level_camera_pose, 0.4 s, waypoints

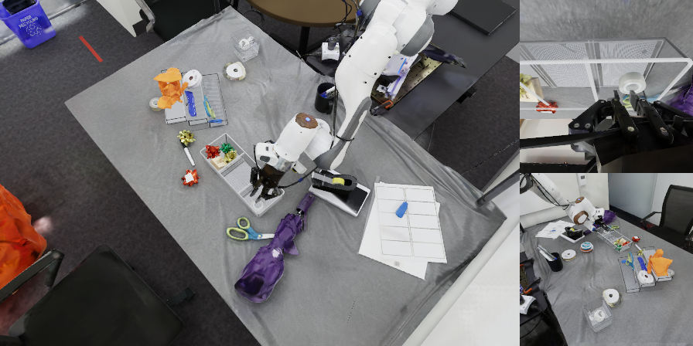R -13 1078 446, -44 83 -35, 62 0 -78, 27. Camera 1129, 0 89 45, 100 0 0
R497770362456583465562500422027

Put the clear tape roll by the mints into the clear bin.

R495775360455582465562500421027
